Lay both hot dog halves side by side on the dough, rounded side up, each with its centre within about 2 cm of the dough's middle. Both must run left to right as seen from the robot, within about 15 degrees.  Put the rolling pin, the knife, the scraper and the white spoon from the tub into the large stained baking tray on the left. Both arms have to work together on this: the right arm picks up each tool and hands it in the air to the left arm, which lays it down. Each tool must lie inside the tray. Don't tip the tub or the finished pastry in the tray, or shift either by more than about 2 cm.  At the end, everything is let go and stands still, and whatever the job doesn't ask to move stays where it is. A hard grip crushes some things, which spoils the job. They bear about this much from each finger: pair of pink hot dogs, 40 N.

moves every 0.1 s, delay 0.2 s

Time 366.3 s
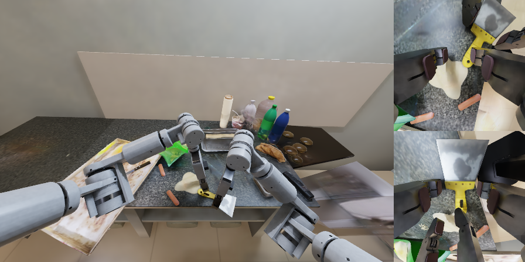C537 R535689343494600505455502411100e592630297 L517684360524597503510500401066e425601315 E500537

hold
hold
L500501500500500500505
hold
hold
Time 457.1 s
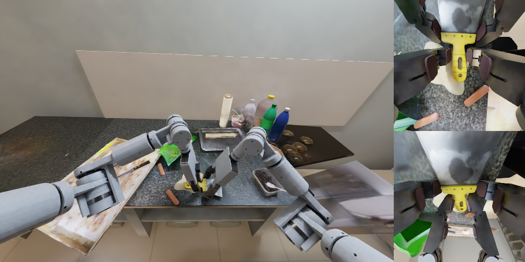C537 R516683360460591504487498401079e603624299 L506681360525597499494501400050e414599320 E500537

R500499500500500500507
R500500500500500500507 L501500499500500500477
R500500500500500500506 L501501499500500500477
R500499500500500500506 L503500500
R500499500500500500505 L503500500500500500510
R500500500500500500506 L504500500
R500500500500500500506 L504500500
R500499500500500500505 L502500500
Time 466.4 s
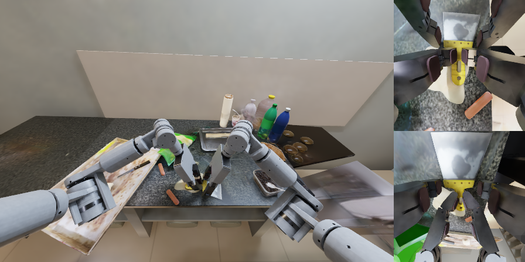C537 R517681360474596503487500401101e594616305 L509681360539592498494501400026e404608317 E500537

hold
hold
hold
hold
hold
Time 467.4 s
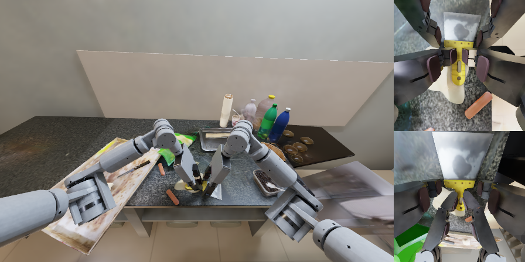C537 R517681360474596503487500401101e594616305 L509681360539592498494501400027e404608317 E500537

hold
hold
hold
hold
hold
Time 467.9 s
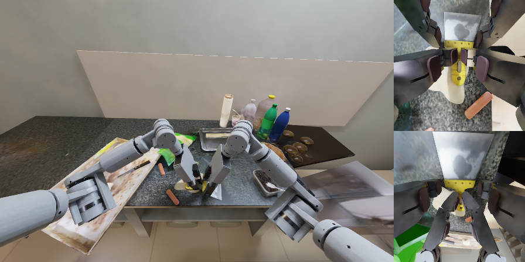C537 R517681360474596503487500401101e594616305 L509681360539592498494501400024e404608317 E500537

hold
hold
hold
hold
hold
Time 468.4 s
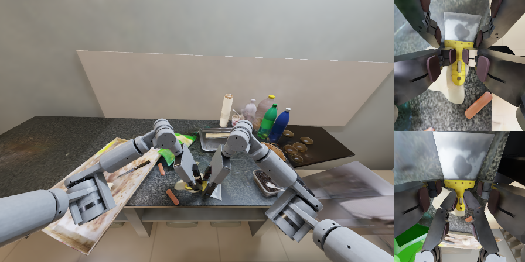C537 R517681360474596503487500401101e594616305 L509681360539592498494501400021e404608317 E500537

hold
hold
hold
hold
hold
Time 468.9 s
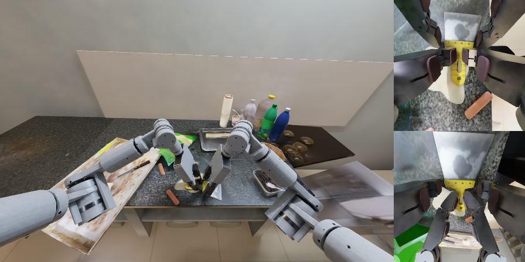C537 R517681360474596503487500401101e594616305 L509681360539592498494501400027e404608317 E500537

hold
hold
hold
hold
hold
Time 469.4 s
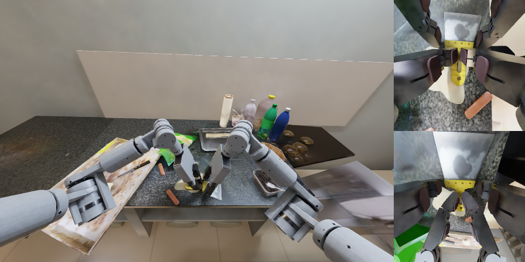C537 R517681360474596503487500401101e594616305 L509681360539592498494501400025e404608317 E500537

hold
hold
hold
R501495500
R502490500
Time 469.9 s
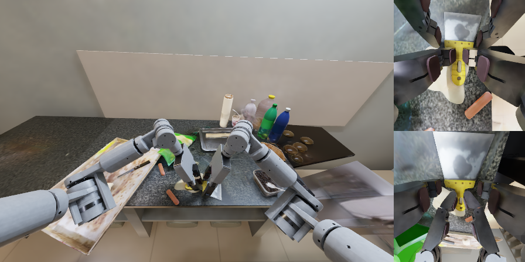C537 R517681360474596503487500401101e594616306 L509681360539592498494501400021e404608317 E500537

R504484500
R505480500
R504481501
R504484501
R502491500
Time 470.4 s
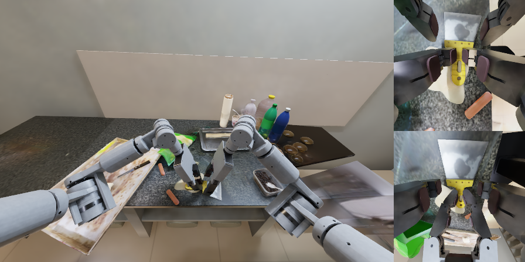C537 R519674360474597503487500401101e594614307 L509681360539592498494501400027e404608317 E500537

R500497500
hold
hold
hold
hold
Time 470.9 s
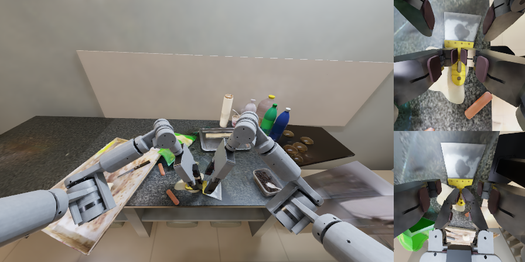C537 R519672360474597503487500401101e594612308 L509681360539592498494501400025e404608317 E500537

hold
hold
hold
hold
hold
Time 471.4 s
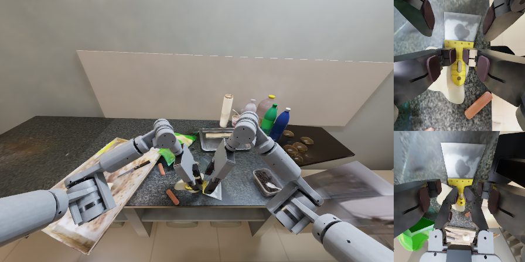C537 R519672360474597503487500401101e594612308 L509681360539592498494501400021e404608317 E500537

hold
hold
hold
hold
hold
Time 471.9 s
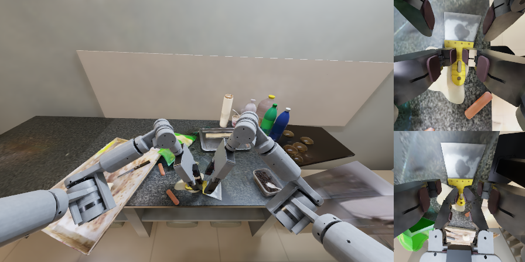C537 R519672360474597503487500401101e594612308 L509681360539592498494501400027e404608317 E500537

hold
hold
hold
hold
hold
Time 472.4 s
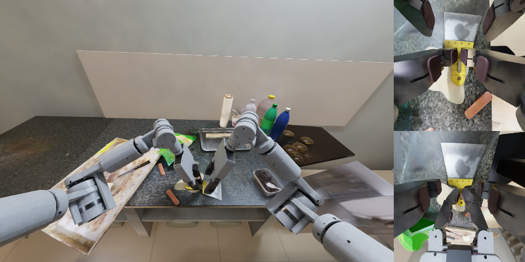C537 R519672360474597503487500401101e594612308 L509681360539592498494501400024e404608317 E500537

hold
hold
hold
hold
hold
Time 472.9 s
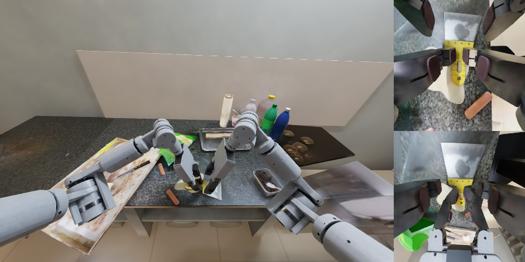C537 R519672360474597503487500401101e594612308 L509681360539592498494501400021e404608317 E500537

hold
hold
hold
hold
hold
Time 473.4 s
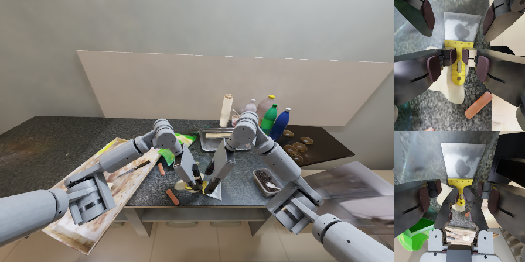C537 R519672360474597503487500401101e594612308 L509681360539592498494501400027e404608317 E500537

hold
hold
hold
hold
hold
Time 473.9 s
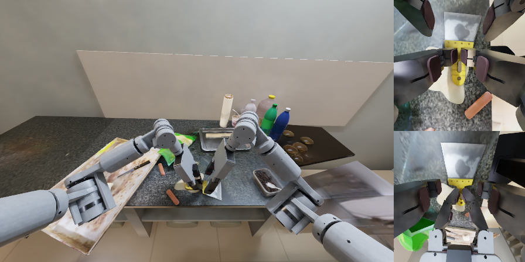C537 R519672360474597503487500401101e594612308 L509681360539592498494501400024e404608317 E500537

hold
hold
hold
hold
hold
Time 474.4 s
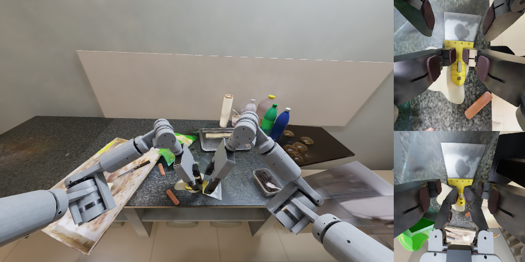C537 R519672360474597503487500401101e594612308 L509681360539592498494501400021e404608317 E500537

hold
hold
hold
hold
hold
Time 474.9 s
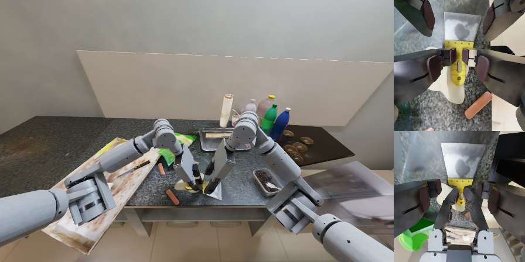C537 R519672360474597503487500401101e594612308 L509681360539592498494501400027e404608317 E500537

hold
hold
hold
hold
hold
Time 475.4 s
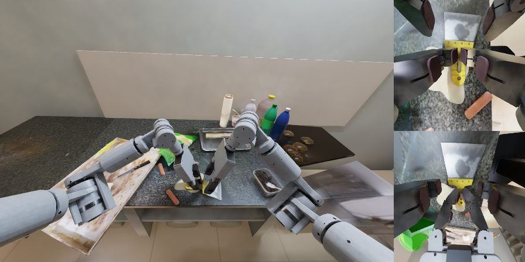C537 R519672360474597503487500401101e594612308 L509681360539592498494501400024e404608317 E500537

hold
hold
hold
hold
hold
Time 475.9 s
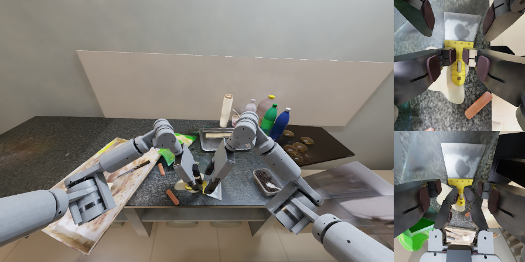C537 R519672360474597503487500401101e594612308 L509681360539592498494501400021e404608317 E500537

hold
hold
hold
hold
hold
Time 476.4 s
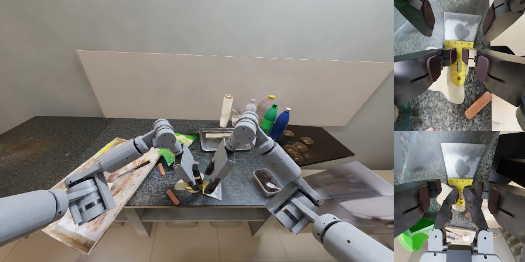C537 R519672360474597503487500401101e594612308 L509681360539592498494501400027e404608317 E500537

hold
hold
hold
hold
hold
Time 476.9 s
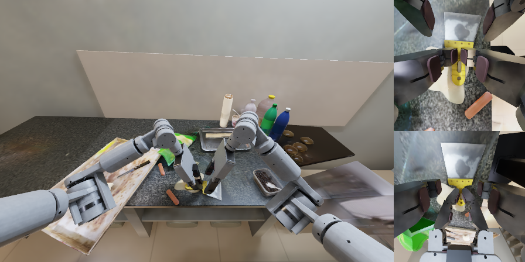C537 R519672360474597503487500401101e594612308 L509681360539592498494501400024e404608317 E500537

hold
hold
hold
hold
hold
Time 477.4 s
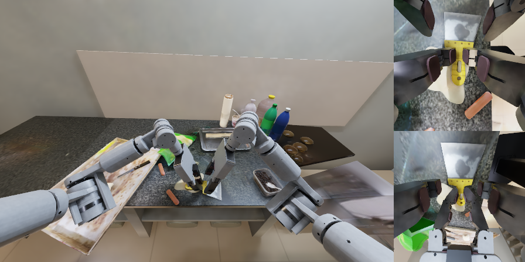C537 R519672360474597503487500401101e594612308 L509681360539592498494501400021e404608317 E500537

hold
hold
hold
hold
hold
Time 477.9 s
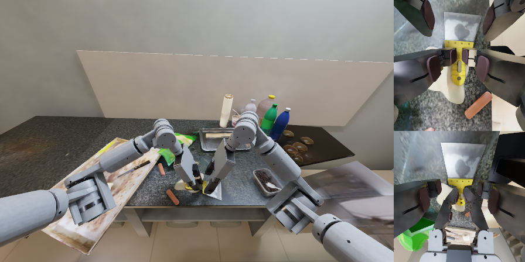C537 R519672360474597503487500401101e594612308 L509681360539592498494501400027e404608317 E500537

hold
L499500500500500501533
L498500500500500502531
R500502500500500498500 L498499500500501504514
R499505500499500497500 L496499501501502506500
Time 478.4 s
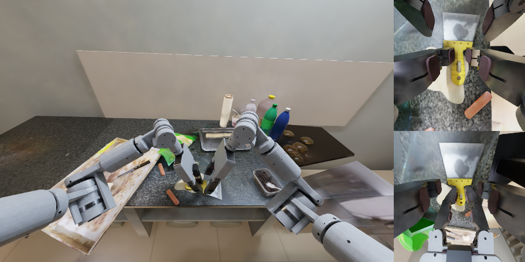C537 R519672360474597503487500401101e593612309 L509681360539592498494501400051e405606318 E500537

R497510500499500494500 L495499501501502508500
R497514500498501491500 L494499501501502509500
R496513499498501491500 L497499501500501507506
R497511500499500493500 L499499501500501505500
R498509500499500496500 L499501501
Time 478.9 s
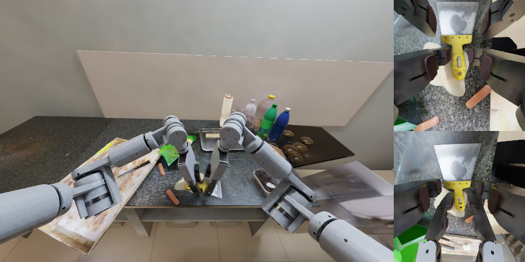C537 R518677359486599500485498401101e588609310 L506682360526597498491500400053e412601320 E500537

R499507499 L499502500500500500505
R499506500
R499507500
R499508500 Le504503497
R499508500 Le504503497
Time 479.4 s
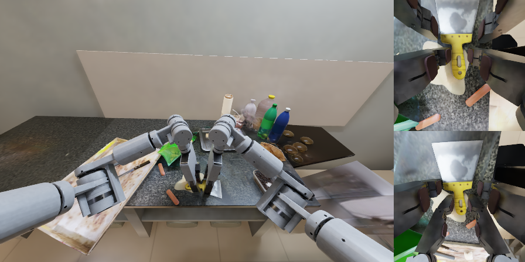C537 R517681360489599500485498401101e584607310 L506682360524597498491500400058e414599320 E500537

R500507499
R500507499e505499501
R500504500e505498502
R502501501
hold
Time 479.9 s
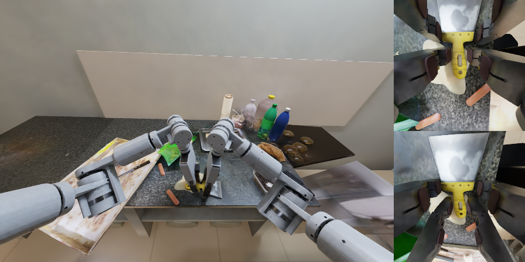C537 R516684360489599500486498401101e584608310 L505683361523597498491500400056e415599319 E500537

hold
L500500500500500500505
hold
hold
L500499500500500500505
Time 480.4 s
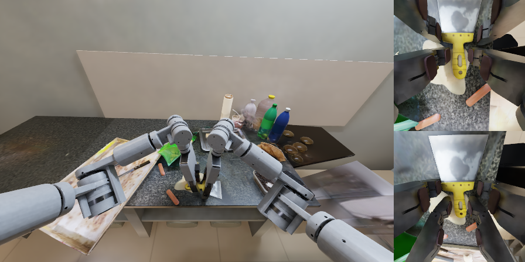C537 R516684360489599500486498401101e585608310 L505683360524597498491500400052e415600319 E500537

hold
hold
L500500500500500500506
hold
hold
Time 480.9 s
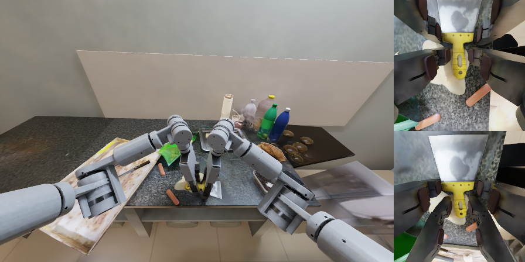C537 R516684360489599500486498401101e585608310 L505683360524597498491500400056e415600319 E500537

L500499500500500500507
hold
hold
L500500500500500500506
hold
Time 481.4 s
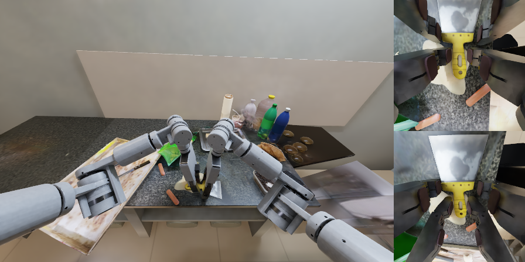C537 R516684360489599500486498401101e585608310 L505683360524597498491500400058e415600319 E500537

hold
L500499500500500500506
hold
hold
L500499500500500500505
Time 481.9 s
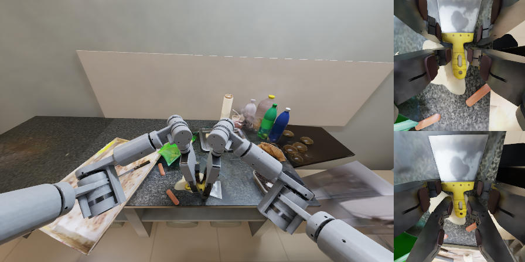C537 R516684360489599500486498401101e585608310 L505683360524597498491500400053e415600319 E500537

hold
hold
hold
hold
hold
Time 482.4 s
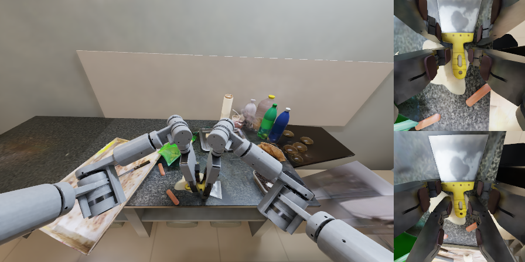C537 R516684360489599500486498401101e585608310 L505683360524597498491500400053e415600319 E500537

hold
hold
hold
L501500500500500500505
hold
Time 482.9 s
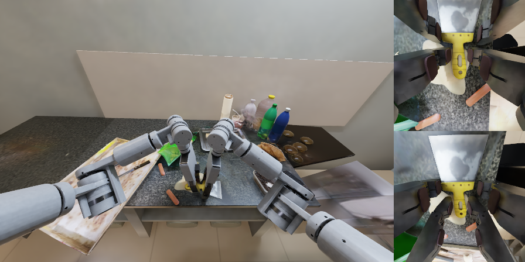C537 R516684360489599500486498401101e585608310 L505683360524597498491500400058e415600319 E500537

hold
hold
hold
hold
L499499501500500500505
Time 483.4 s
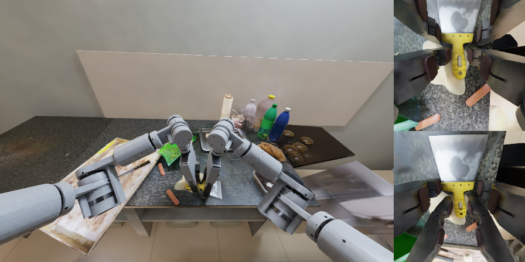C537 R516684360489599500486498401101e585608310 L506682360524597498491500400054e415600319 E500537

hold
hold
L500500500500500500505
hold
hold
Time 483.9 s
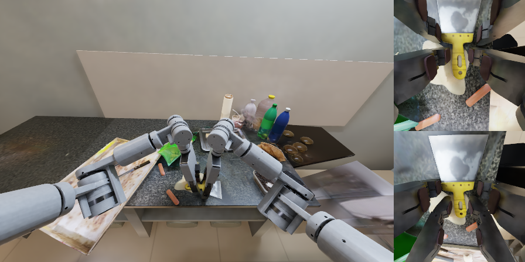C537 R516684360489599500486498401101e585608310 L505683360524597498491500400054e415600319 E500537

hold
hold
hold
hold
hold
